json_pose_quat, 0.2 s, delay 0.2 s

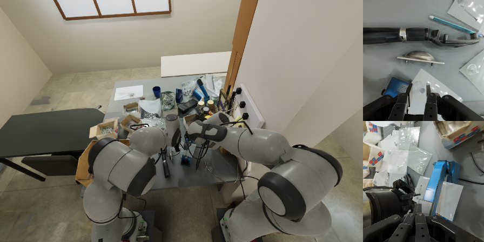R 444 -53 222, 24 46 -85, -7 -87 -49, 0. L 446 34 97, 0 -1 -100, 98 20 0, 26. Camera -114 -21 1082, 64 1 -77, -2 -100 -3
{"right": {"position": [0.444, -0.053, 0.222], "rotation": [0.248, -0.961, 0.064, -0.107], "gripper": 0.000}, "left": {"position": [0.446, 0.034, 0.097], "rotation": [0.003, 0.633, 0.774, -0.004], "gripper": 0.026}}

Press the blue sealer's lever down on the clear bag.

{"left": {"position": [0.448, 0.030, 0.096], "rotation": [0.003, 0.626, 0.780, -0.004], "gripper": 0.000}}
